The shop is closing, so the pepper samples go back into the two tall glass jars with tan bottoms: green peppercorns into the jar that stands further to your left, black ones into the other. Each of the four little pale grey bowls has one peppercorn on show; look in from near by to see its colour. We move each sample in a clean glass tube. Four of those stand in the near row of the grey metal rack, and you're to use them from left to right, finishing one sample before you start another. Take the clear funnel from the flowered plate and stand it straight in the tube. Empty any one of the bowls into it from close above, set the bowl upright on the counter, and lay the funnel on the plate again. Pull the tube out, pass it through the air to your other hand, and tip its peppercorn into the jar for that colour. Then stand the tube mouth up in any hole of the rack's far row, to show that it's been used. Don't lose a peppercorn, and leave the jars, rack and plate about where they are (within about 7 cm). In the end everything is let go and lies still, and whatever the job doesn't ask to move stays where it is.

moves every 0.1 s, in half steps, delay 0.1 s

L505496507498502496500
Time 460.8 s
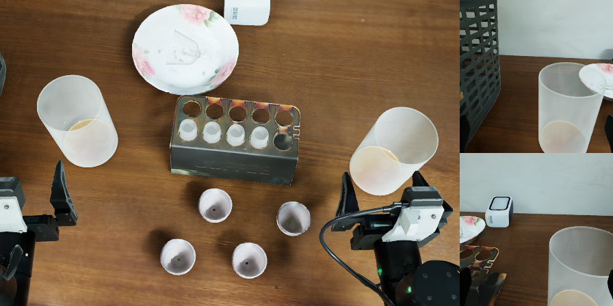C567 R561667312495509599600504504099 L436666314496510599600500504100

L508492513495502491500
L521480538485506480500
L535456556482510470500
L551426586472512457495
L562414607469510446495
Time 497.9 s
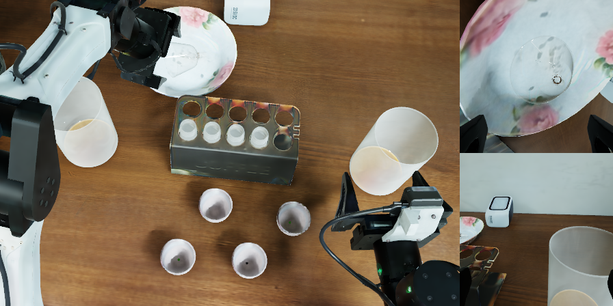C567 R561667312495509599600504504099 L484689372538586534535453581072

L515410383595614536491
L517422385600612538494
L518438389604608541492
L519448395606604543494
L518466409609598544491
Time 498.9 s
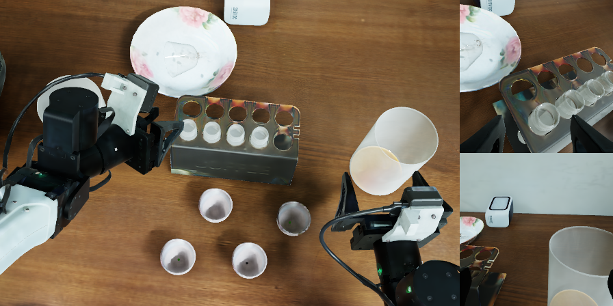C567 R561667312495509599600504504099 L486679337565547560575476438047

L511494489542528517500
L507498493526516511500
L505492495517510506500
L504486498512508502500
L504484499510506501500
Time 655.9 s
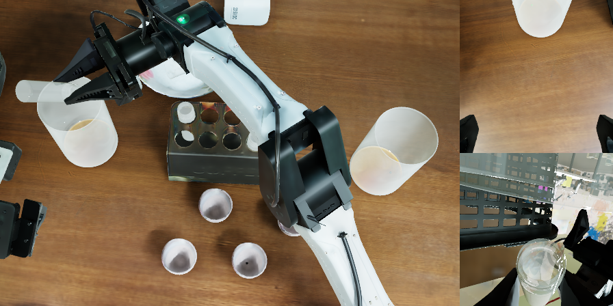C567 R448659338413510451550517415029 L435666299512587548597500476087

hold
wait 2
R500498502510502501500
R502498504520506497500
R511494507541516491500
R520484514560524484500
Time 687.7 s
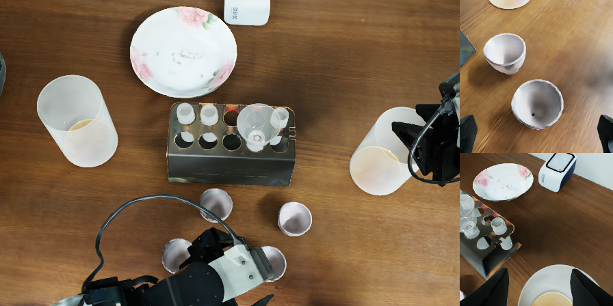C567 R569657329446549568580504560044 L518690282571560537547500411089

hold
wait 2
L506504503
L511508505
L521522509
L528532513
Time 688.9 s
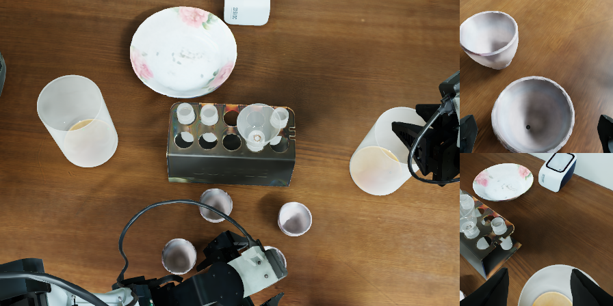C567 R569657329446549568580504560044 L524704284570561537547500412089

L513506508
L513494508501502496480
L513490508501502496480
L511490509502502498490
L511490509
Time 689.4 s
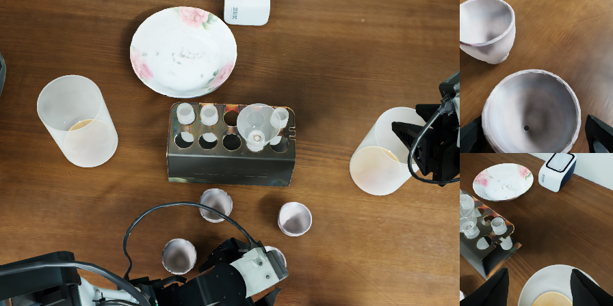C567 R569657329446549568580504560044 L524707284569562537547501412070

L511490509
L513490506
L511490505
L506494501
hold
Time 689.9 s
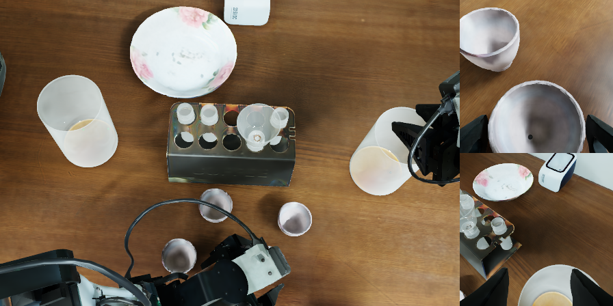C567 R569657329446549568580504560044 L526706286570561538548501412070

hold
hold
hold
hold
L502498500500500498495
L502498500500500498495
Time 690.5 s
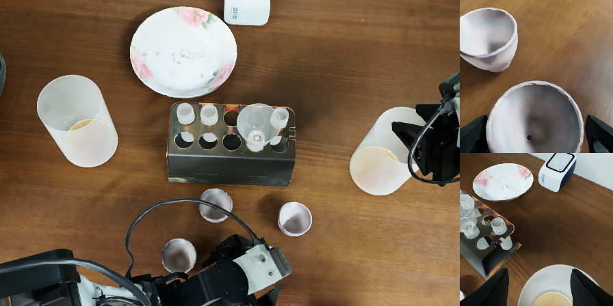C567 R569657329446549568580504560044 L526706285570561538547501412069

L500500500500500500492
L500498500500500500492
L500498500500500498492
L500498500500500498492
L500500500500500500492
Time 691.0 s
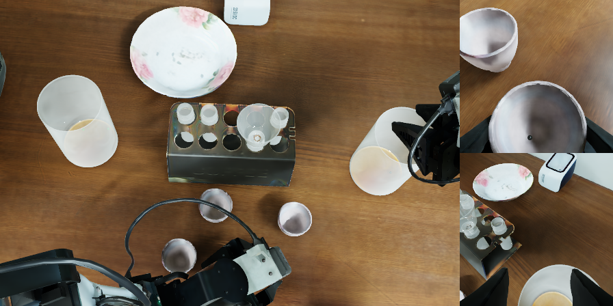C567 R569657329446549568580504560044 L526706285570561538547501412056

L500500500500500500493
L500500500500500500495
L500500500500500500495
L500490502500498500506
L502482504
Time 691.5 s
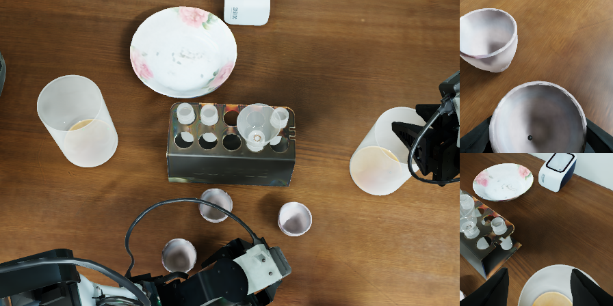C567 R569657329446549568580504560044 L526706285570561537547501412056

L500454514506494503500
L495428523513488506500
L492386547526480513500
L491358570539470519500
L486340595550462530500
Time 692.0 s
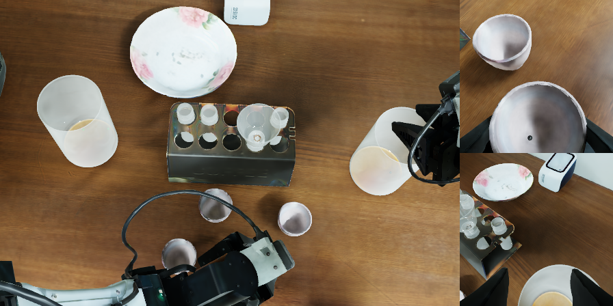C567 R569657329446549568580504560044 L523698288560568542550509414056

L478336612557454537500
L470342625562450544500
L461350634567444552500
L456376641566442562500
L447394648565436568500
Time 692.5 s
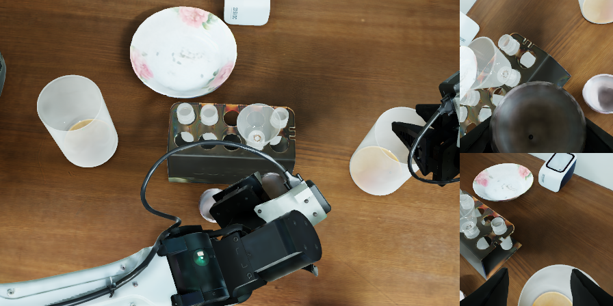C567 R569657329446549568580504560044 L521669308525563573560549437056

L448414642560442571500
L452428631556448571500
L462454598538470578500
L473474570523488586500
L487488536504510596500
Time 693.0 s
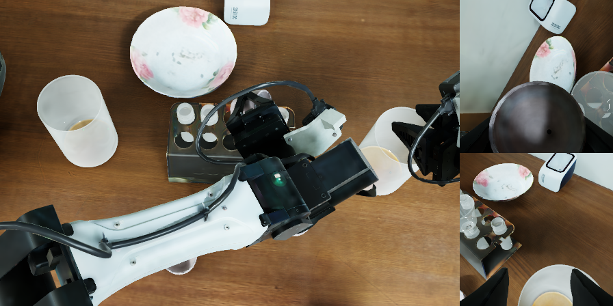C567 R569657329446549568580504560044 L516660334479540589541586471056

L498496516491522604500
L505498505482530611500
L510498503478534614500
L514498500475536616500
L516498498475536616500
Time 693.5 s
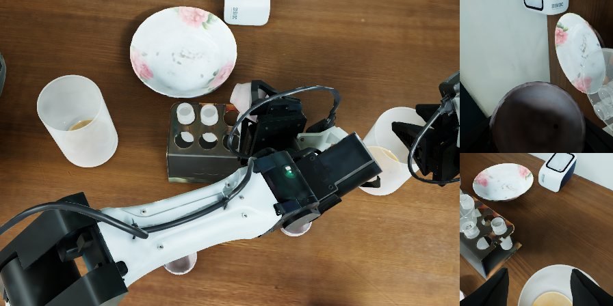C567 R569657329446549568580504560044 L516661338473534590480589460056

L516498496475536616500
L515498494475538616500
L515496490475538616500
L515494488476538614500
L513494488481532599500
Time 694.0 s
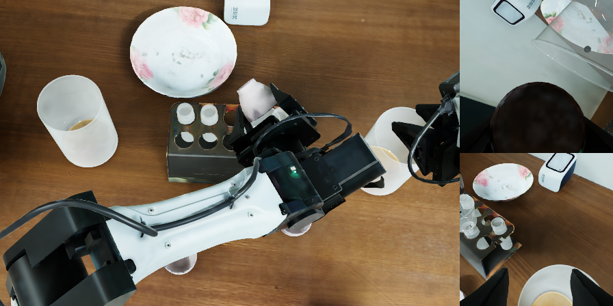C567 R569657329446549568580504560044 L518662338473534590421547459056

L511494491485528587500
L507494491492518562500
L505494491497510541500
L503494492501504526500
L503494494504502516500
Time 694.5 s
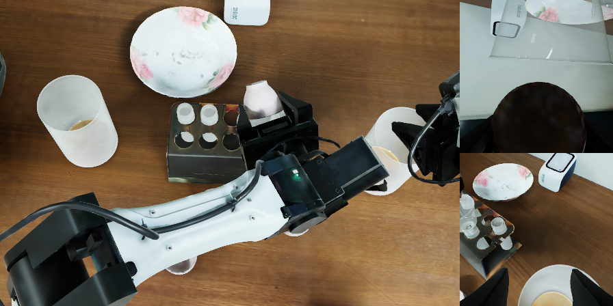C567 R569657329446549568580504560044 L519662337474533591405508470056

L505494493506500511500
L505496493505500509500
L503496496505500505500
L500496498
hold
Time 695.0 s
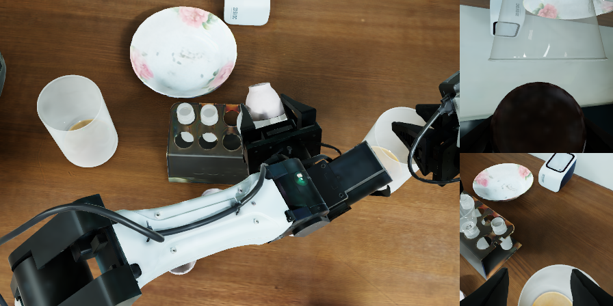C567 R569657329446549568580504560044 L520661336474531591404503471056

hold
hold
hold
hold
L501502494499500492500
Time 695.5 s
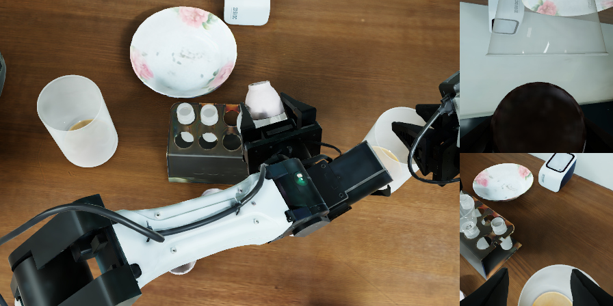C567 R569657329446549568580505560044 L520661336473530592404503471056

L503502490498500482500
L507498473495500458500
L507496459490500437500
L508492438484500407500
L508488424479498386500
L509502412469492369500
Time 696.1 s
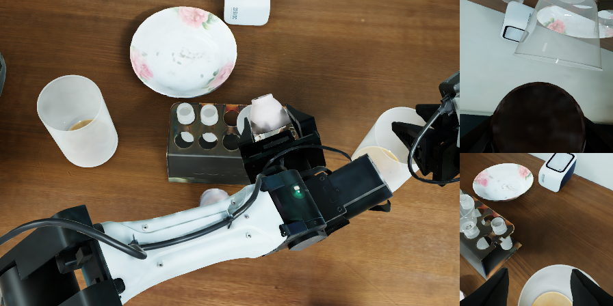C567 R569657329446549568580505560044 L521661330483539591409528471056

L514520403460488362500
L515546397448484362500
L518560393440482361500
L516576391428476366500
L516586389419476371500
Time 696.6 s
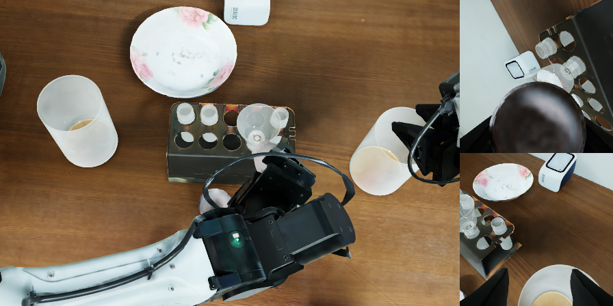C567 R569657329446549568580505560044 L523665313518557580459579454056

L514600389409472377500
L512608390402472384500
L509616396398474396500
L508618402397476406500
L503610417406480425500
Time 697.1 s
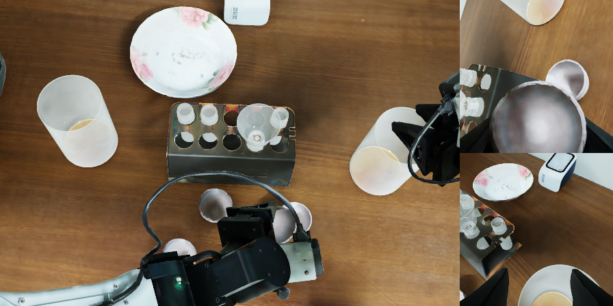C567 R569657329446549568580505560044 L526684296554561558526553420056

L497608432416482442500
L491600449433490466500
L487588461449494478500
L488564473464498488500
L488552483475498495500
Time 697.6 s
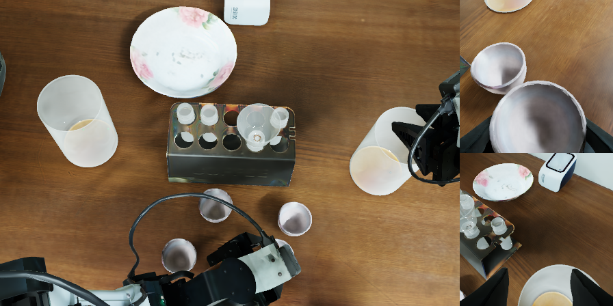C567 R569657329446549568580505560044 L528700287569558543546510412056

L486536488482500498500
L487524490486502500500
L487518490488502500500
L487516490490502499500
L487516492490502499500
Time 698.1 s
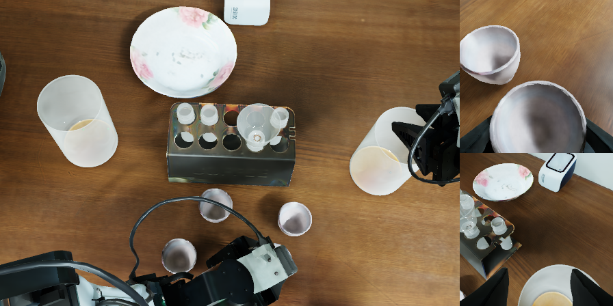C567 R569657329446549568580505560044 L528703287570559541547505412056

L487518490490502501500
L491512493492502501500
L495506495494502501500
L498504496
hold
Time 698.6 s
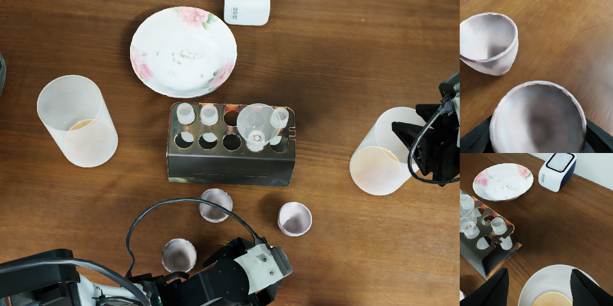C567 R569657329446549568580505560044 L526705286570560538547501412056

hold
hold
hold
hold
hold
L500498502500500500522
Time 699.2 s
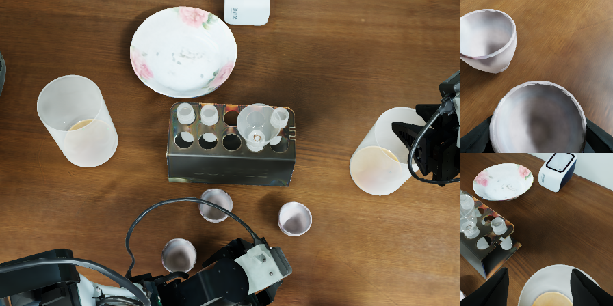C567 R569657329446549568580505560044 L526706285570561537546501411056

L500498502500500500522
L500496502502500498512
L502496502
L500496502
hold
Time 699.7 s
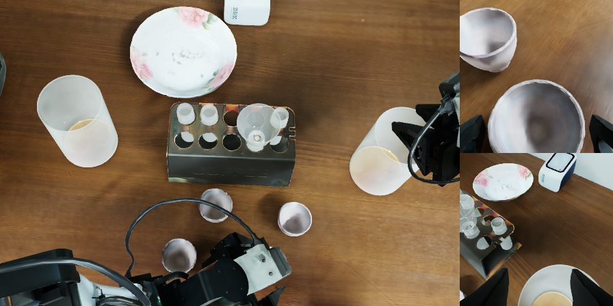C567 R569657329446549568580505560044 L526706285570561537546501411076

L504484501
L510470503501500496500
L505442505501498494500
L503414510503496492500
L496384531505490489505
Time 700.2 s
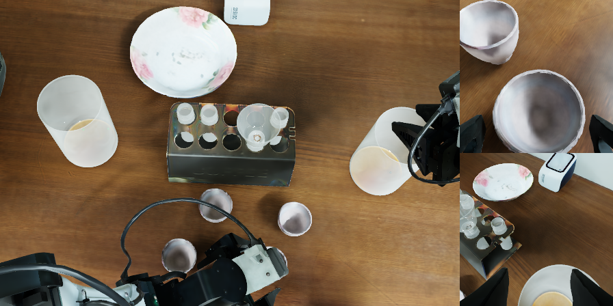C567 R569657329446549568580505560044 L523704285568564536546501411076

L494364549504484487500
L488356582506474485505
L485356603504468487500
L484372623505464489506
L485384635505464489505
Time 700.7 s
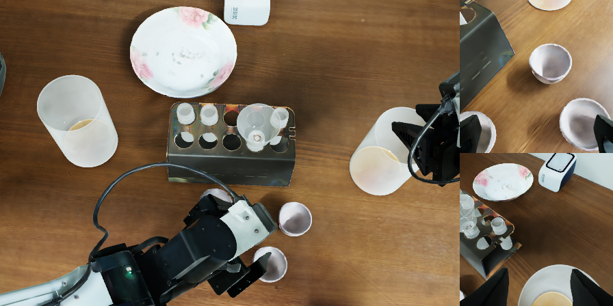C567 R569657329446549568580505560044 L516685298560565546560502420084

L495410634503468492505
L504436628501472496500
L518470605500480498500
L526484589500486498500
L533496568502494498500
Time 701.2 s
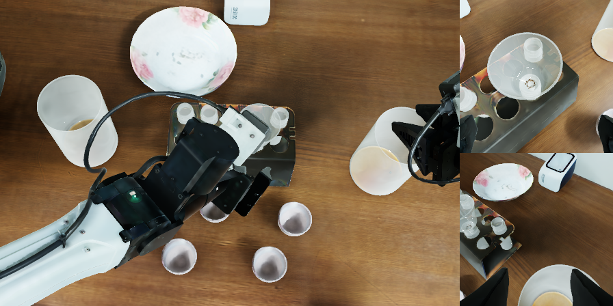C567 R569657329446549568580505560044 L514673323549564559576502435090

L538500558501496496500
L538504544
L537502540503500496500
L530496532503500496500
L526492527503502496500
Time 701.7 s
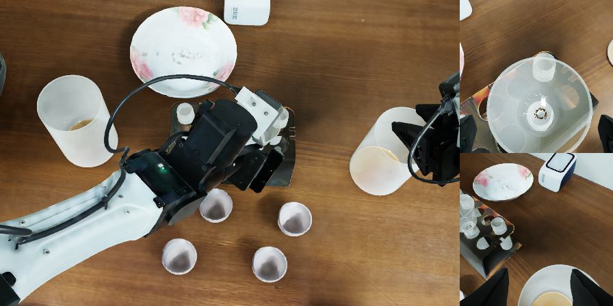C567 R569657329446549568580505560044 L518678332547565560578502437090

L521484520503502494494
L518480516505502495494
L518480514505502495500
L518480514503500496500
L516482512
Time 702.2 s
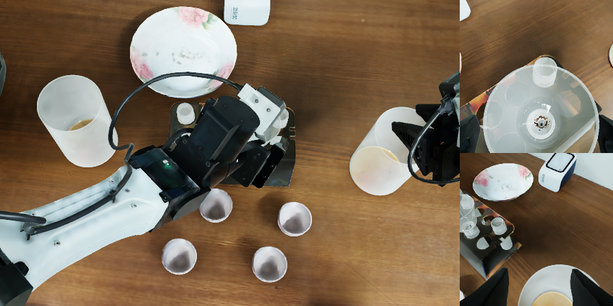C567 R569657329446549568580505560044 L519679333547565560578501437085

L516482512
L511488509
L507494505
L504498501
hold
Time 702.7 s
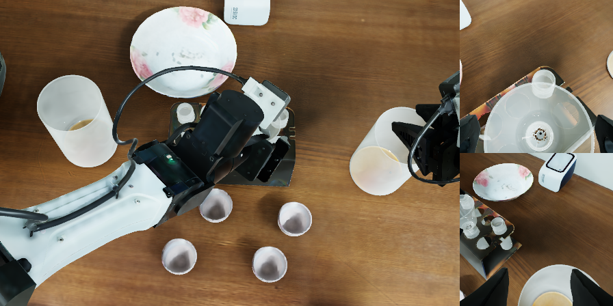C567 R569657329446549568580505560044 L521677335548563561578501437085

hold
hold
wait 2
L500502498500502500495
L500502498500502500495
L500502498500500500492
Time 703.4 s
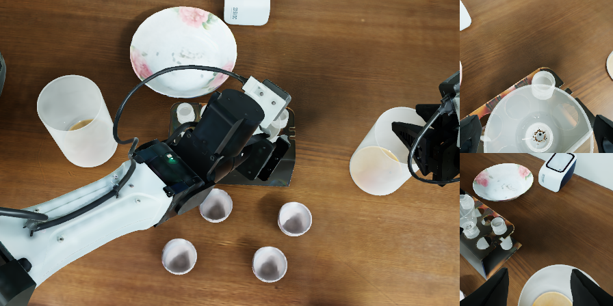C567 R569657329446549568580505560044 L521676335548563561578500437081

L500502500500500500492
L500502500500500500492
L500502500500500500492
L500502500500500500492
L500502500500500500492
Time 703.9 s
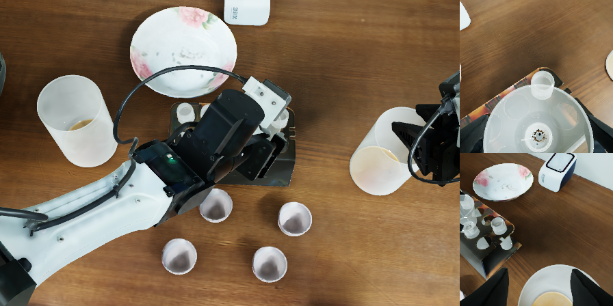C567 R569657329446549568580505560044 L521676335549563560578500437068

L500502498500500500493
L500502500500500500495
L498502500500500500495
L500496500500500500506
L500492500
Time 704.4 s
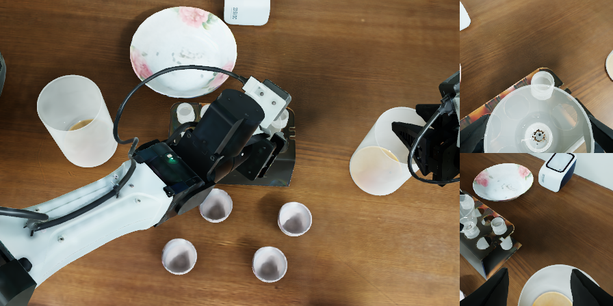C567 R569657329446549568580505560044 L521676335549563560578500437066

L500480500
L502470500
L502452502
L502436502
L502418504505500493500
L503404506507498491500
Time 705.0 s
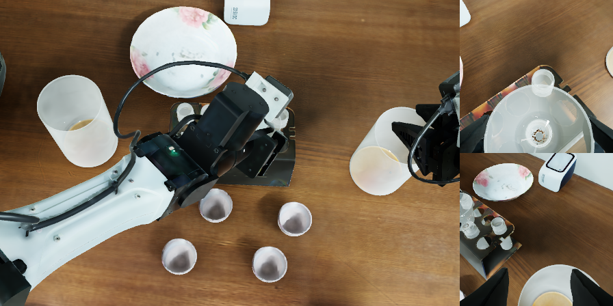C567 R569657329446549568580505560044 L521675335546567558578501437066

L492400517502490486500
L482402529497482480500
L455428556480462470500
L434454579465446460500
L422492597447426448500
